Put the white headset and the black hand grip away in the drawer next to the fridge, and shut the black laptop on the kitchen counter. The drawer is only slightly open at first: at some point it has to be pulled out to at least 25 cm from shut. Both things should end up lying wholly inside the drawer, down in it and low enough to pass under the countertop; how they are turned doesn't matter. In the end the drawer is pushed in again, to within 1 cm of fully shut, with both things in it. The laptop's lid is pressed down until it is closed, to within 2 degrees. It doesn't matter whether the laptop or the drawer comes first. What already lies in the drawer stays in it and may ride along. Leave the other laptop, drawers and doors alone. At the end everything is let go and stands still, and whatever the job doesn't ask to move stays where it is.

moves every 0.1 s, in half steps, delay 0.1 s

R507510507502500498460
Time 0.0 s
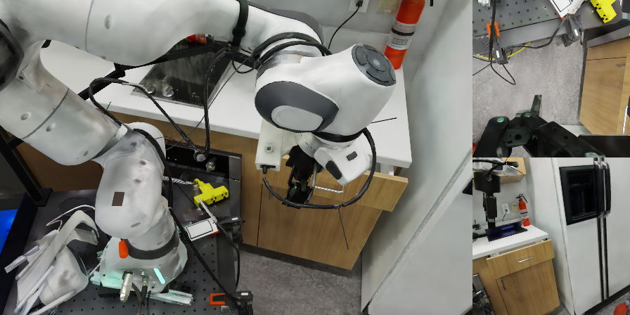C546 R525642367481596522516481597088e421549357

R514520517504502498460
R532544535509504493460
R546564553513506490460
R560590572519508488465
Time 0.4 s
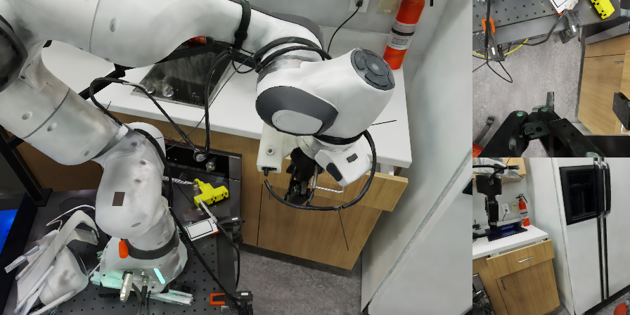C546 R527645369483596524517479596059e423549357

R572608584523508487476
R579620592525508487486
R583626593524510485500
R587630591524510485500
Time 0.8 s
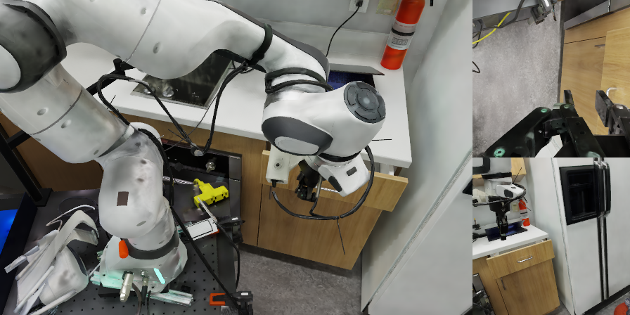C546 R539661384493593536520466592029e437546357

R589630589522510485500
R590630586522510485500
R594630584522510485500
R600630585522510483500
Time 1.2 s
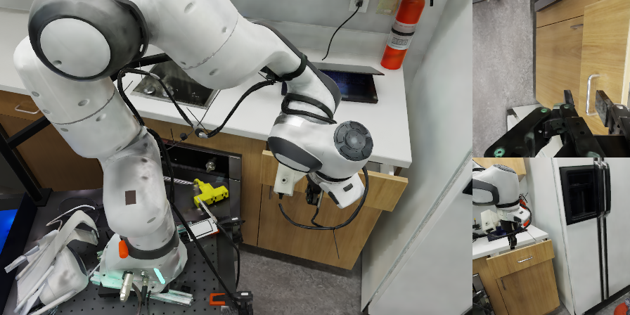C546 R549679398503587549522452585029e459546361

R608632584520508484500
R608634584518508484500
R608636586518508484500
R596630584515506486500
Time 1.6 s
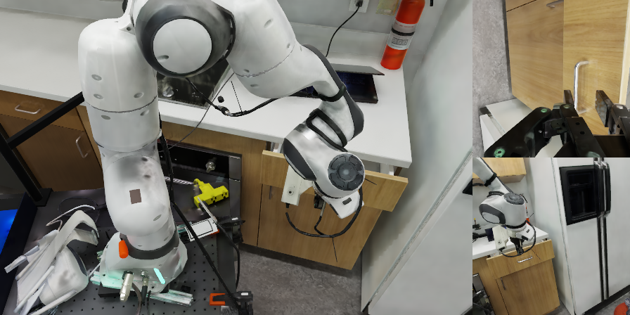C546 R561696412512580559522440577029e482553370

R583622577509506487500
R566606569505504491500
R553592562501502494500
R542572550
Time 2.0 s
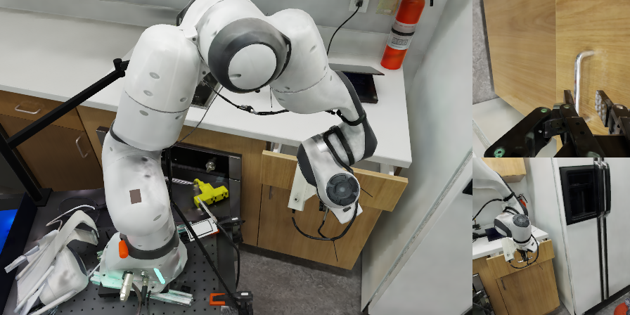C546 R568710421515576563522436573029e497563377

R535558540
R527536525497502494500
R521522512497502494500
R517510504498502496500
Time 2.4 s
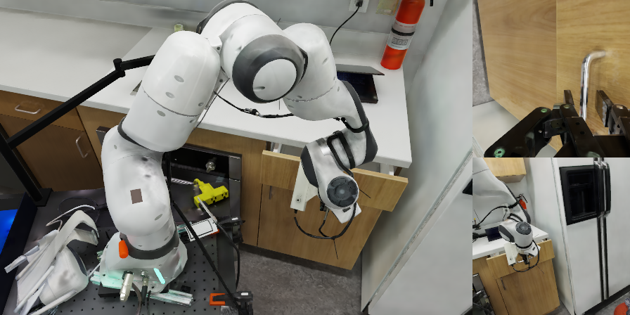C546 R571718427515576563521435573029e504570381

R514504500
R514502498
R512502499
R508504499
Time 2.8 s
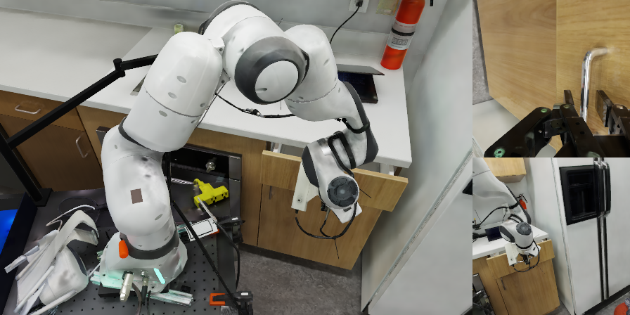C546 R572719428516576563521435573029e504571381

R504504500
R502504500
hold
hold
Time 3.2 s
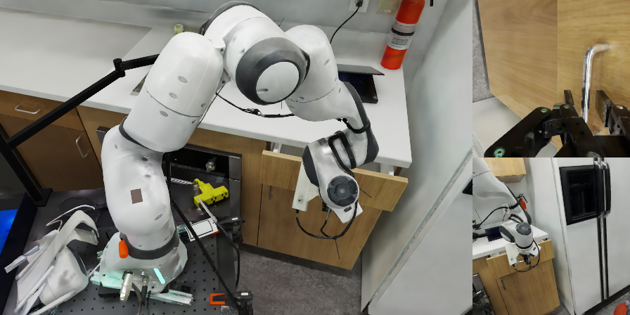C546 R573719427517577562521436574029e505571381

hold
hold
hold
R498498500500500500471
R498498500500500500471
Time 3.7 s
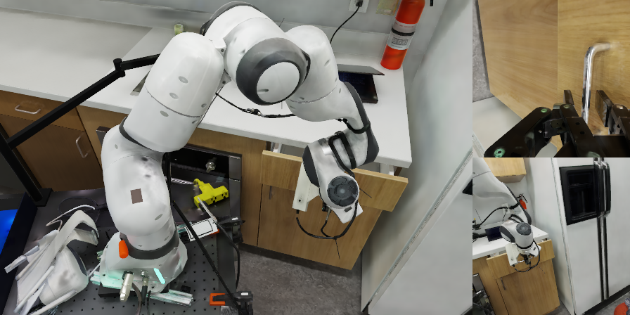C546 R573719427517577562521436574026e505571381

R498498500500500500475
R498498500500500500485
R498500498500500500491
R498500498500500500491
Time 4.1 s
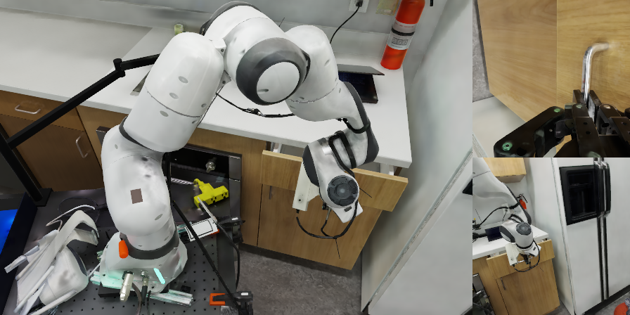C546 R573719428517576562521436574009e505571381

R498500498500500500491
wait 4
R494500485
R491500471
R481500438
R471500405
R458500358
R448500323
R441500297
R438500288
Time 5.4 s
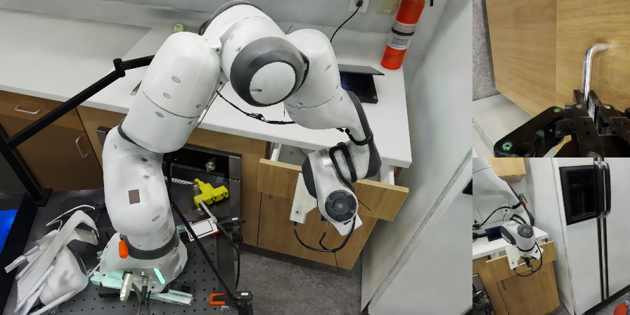C546 R570719415518576563520435573009e504569376

R438500288
R441500295
R443498301
R444498307
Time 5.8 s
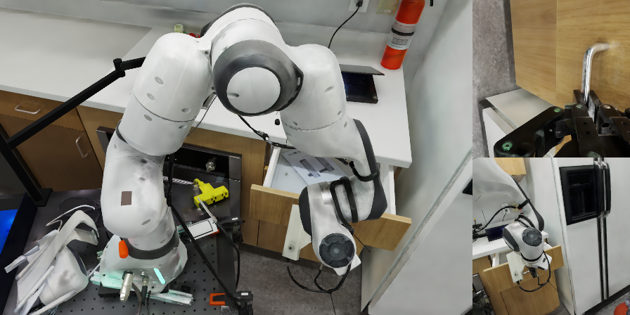C546 R561719385518576563520435573009e502565365

R445498313
R447498315
R451498330
R454498346
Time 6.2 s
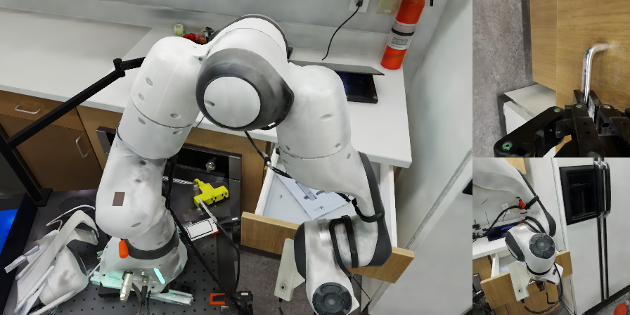C546 R555719360518576562520435574009e502565356

R464498381
R472498411
R482498448
R491498473
